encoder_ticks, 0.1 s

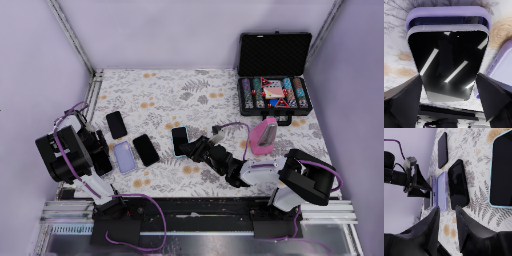R joints 60 86 27 47 18 64, 221 47 139, 72 66 -21, 21 -50 -84, 22. L joints 29 99 59 -51 0 -2, 217 425 31, -1 -2 -100, 51 -86 1, 71. Camera -171 6 965, 50 1 -87, 1 -100 -1
2736,3031,2353,2579,2257,2772,22,2377,3173,2717,1463,2053,2025,71

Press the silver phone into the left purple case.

2736,3031,2353,2579,2257,2772,22,2376,3172,2711,1483,2051,2028,30
